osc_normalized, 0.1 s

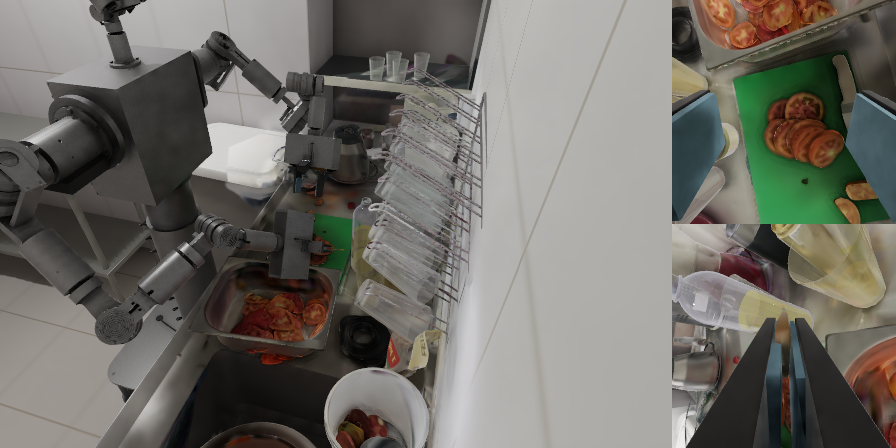R 497 -85 214, 50 66 -56, 9 -68 -72, 3. L 398 90 257, 1 -49 -87, -97 20 -12, 63. Camera 726 -793 888, -21 75 -63, 96 27 0

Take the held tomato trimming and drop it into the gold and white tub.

[0.050, -0.109, 0.016, -0.037, -0.030, -0.034, 1.00, 0.000, 0.000, 0.000, 0.000, 0.000, 0.000, -0.54]
